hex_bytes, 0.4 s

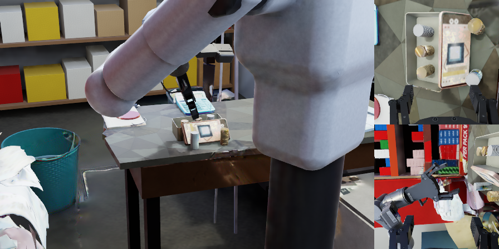R 217 406 1352, -99 12 -12, 12 99 -1, 72. L 11 455 1298, 22 84 49, 28 43 -86, 72. Camera 569, 0 37 93, 100 0 0

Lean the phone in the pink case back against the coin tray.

done
